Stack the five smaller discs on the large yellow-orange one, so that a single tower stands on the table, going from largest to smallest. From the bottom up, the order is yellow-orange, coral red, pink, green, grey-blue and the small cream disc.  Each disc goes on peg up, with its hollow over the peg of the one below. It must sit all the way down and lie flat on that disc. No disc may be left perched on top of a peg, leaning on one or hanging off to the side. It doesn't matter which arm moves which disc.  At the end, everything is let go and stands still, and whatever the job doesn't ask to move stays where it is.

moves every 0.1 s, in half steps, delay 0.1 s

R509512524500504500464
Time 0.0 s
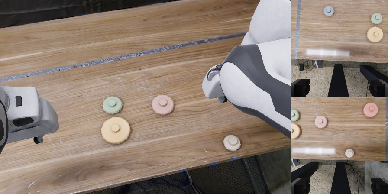C557 R557650346499600502597501524070e586566235 L435652317502600501596498526078e464567205

R518526549500506500464
R533552585498510500481
R543578614496514499500
R554604638493514496506
R559622654491514494500
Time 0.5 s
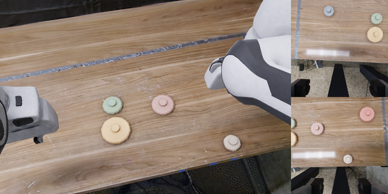C557 R561656358497600505598502517043e583564247 L435652317502600501596498526078e464567205

R561632662489512494500
R561636664491510494500
R559636664491510496500
R559636662493510496500
R555634661494510499500
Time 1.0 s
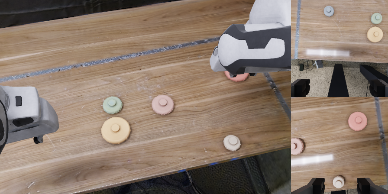C557 R572678384500600502600500508041e578563284 L435652317502600501596498526078e464567205

R553634661496510499500
R554634659496512501500
R554634659496512501500
R547624643498512502500
R542614628498510502500
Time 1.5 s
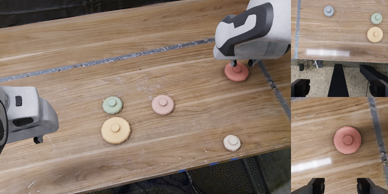C557 R582700410501600500600499499041e576577315 L435652317502600501596498526078e464567205

R529596594498508502500
R518580567
R508552541
R501528523
R499512512
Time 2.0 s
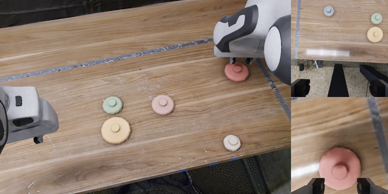C557 R586713422502600500600498496041e576590329 L435652317502600501596498526078e464567205

R500504508
R499504504
R500506502
R500508500
R502508500
